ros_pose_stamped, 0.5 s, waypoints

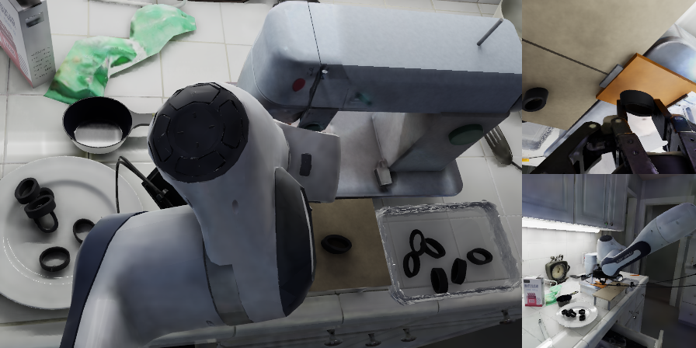R 729 -10 116, 29 -45 -84, 84 54 0, 31. Camera 457 198 709, 41 -27 -87, -12 -96 25
pose: {position: {x: 0.7292, y: -0.0096, z: 0.1163}, orientation: {x: 0.459, y: 0.843, z: -0.131, w: 0.246}}
gripper: {position: 0.0305}

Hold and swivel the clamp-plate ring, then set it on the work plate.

pose: {position: {x: 0.7351, y: -0.0056, z: 0.1017}, orientation: {x: 0.463, y: 0.843, z: -0.132, w: 0.240}}
gripper: {position: 0.0000}
